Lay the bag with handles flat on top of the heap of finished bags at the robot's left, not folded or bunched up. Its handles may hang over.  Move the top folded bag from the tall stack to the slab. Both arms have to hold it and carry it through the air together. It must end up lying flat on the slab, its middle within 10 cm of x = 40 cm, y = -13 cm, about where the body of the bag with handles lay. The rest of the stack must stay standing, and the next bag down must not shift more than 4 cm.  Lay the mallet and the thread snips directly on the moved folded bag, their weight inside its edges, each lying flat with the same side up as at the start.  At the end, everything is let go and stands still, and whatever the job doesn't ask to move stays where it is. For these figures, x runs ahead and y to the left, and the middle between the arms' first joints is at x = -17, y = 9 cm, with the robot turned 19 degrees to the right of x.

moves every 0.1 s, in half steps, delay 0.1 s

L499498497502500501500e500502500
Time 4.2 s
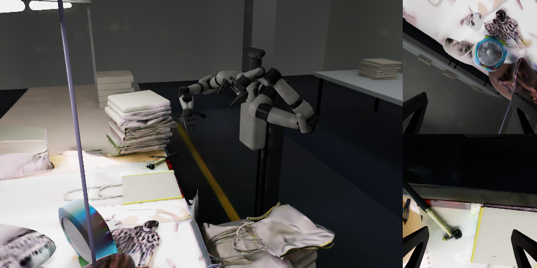C520 R482675743498600499530499405089e521618820 L527600641427563473562543434089e627627643

L496492492507498505500e498504499
L494486483517496511500e497508501
L489474471527494520500e497514503
L488464457535490526500e495518502
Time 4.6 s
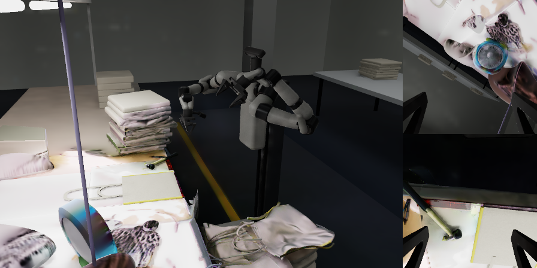C520 R482675743498600499530499405089e521618820 L526600639426563478561550438089e626629643

L488460445540488530500e492522504
L489456430546486536500e490526505
L491458414553482541500e487532506
L493460397559478543500e483534506
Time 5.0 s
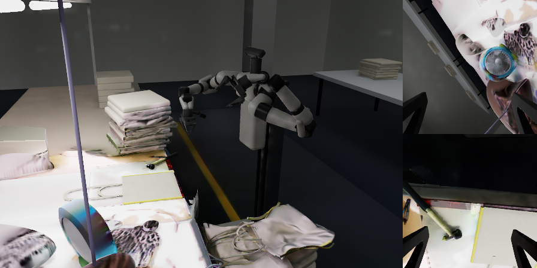C520 R482675743498600499530499405089e521618820 L523594628415552490552577463089e625633644

L496466382562476546500e479536505
L501478364565474549500e475540506
L504500348568470548500e469542508
L505524340570466547500e463544508
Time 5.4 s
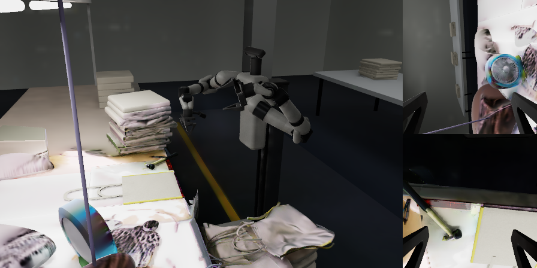C520 R482675743498600499530499405089e521618820 L521590605404527494527596511089e620641645

L502550337573464546500e458544510
L496584341574462542500e454544511
L487618350576460536500e446544512
L474650373575460527500e440542512
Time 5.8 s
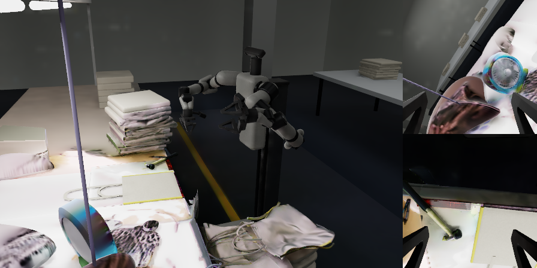C520 R482675743498600499530499405089e521618820 L519605573403506478491578562089e612650647

L457676401576464519500e436538513
L439694435574466512500e431534515
L419706472571470503500e426530516
L403708516566474494500e424526517
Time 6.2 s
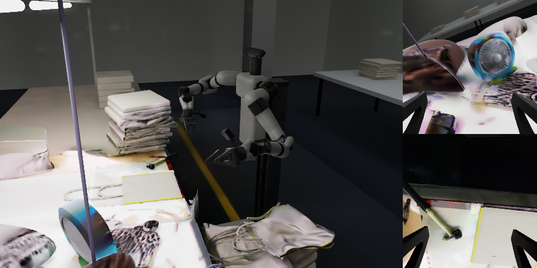C520 R482675743498600499530499405089e521618820 L510638557409510461468539586089e601657650

L393700554561480486500e423520519
L385686592554488479500e422516521
L386666618548494475500e422510521
L389642640541500470500e422504522
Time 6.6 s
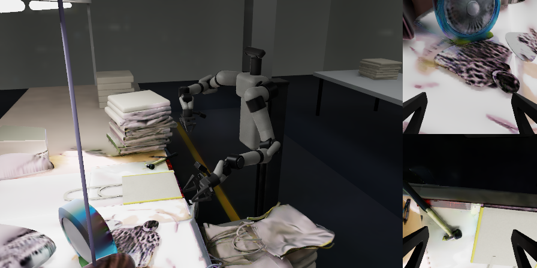C520 R482675743498600499530499405089e521618820 L488682569416538460458502591089e587661654

L399618655531504467500e424500521
L411590661523510466500e430496523
L425570658517514466500e434492523
L442552647508514467500e439488520
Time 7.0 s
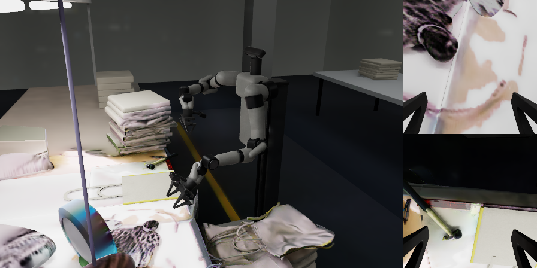C520 R482675743498600499530499405089e521618820 L467709602427565477461488591089e572662659

L452536636503516469500e446488521
L464522621500516472500e451486518
L475512597496516477500e458486516
L483506581494514481500e467488514
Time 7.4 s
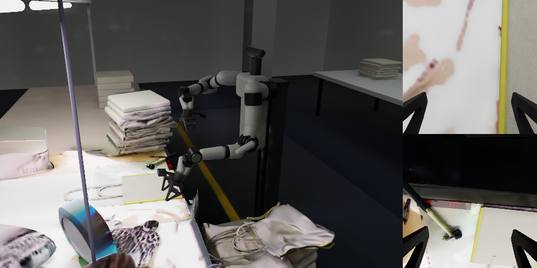C520 R482675743498600499530499405089e521618820 L456718635442581489471492595089e561660663

L491504559492512482500e472490511
L496502541494508487500e480492508
L498498518494504493500e488494504
L501500503495500496500e494496500
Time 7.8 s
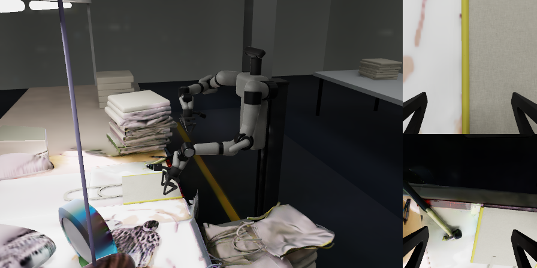C520 R482675743498600499530499405089e521618820 L454719647449585491479497598089e556658666

L504504495
L502502494
L502500494
L501500496
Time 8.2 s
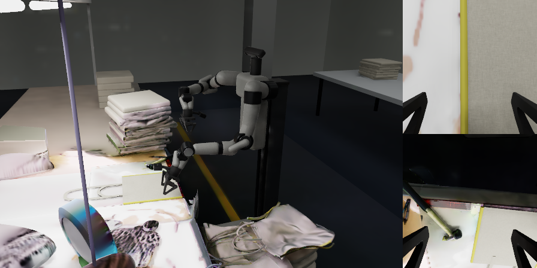C520 R482675743498600499530499405089e521618820 L454719648450586490479499598089e556658666

L501502496
hold
hold
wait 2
L499506497501500498460
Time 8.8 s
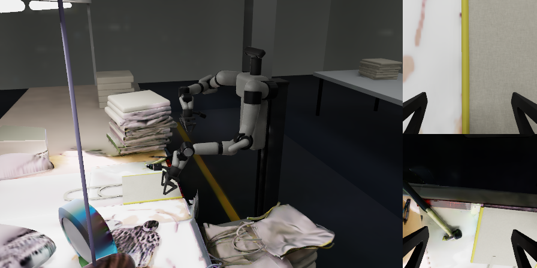C520 R482675743498600499530499405089e521618820 L454719647450586490478499598089e555658666

L497510497500500500460
L492510497502500501471
L488510498501500503492
L487508495e489502519
